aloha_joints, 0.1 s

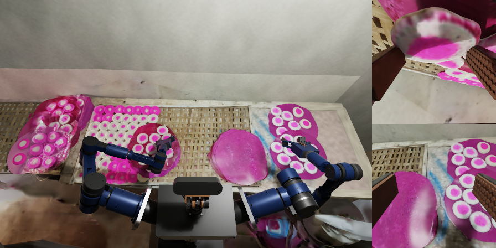R joints -100 80 149 -99 117 4, 318 -506 354, 76 3 -65, -2 -100 -7, 75. L joints 25 62 -112 -19 83 53, 473 173 59, 69 1 -72, -21 96 -19, 65. Camera -188 32 1352, 51 0 -86, 1 -100 0
[0.429, 1.088, -1.948, -0.334, 1.443, 0.926, 0.86, -1.750, 1.396, 2.608, -1.725, 2.034, 0.071, 1.00]

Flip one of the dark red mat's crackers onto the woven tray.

[0.418, 1.088, -1.959, -0.320, 1.455, 0.518, 0.59, -1.750, 1.396, 2.608, -1.725, 2.034, 0.071, 1.00]
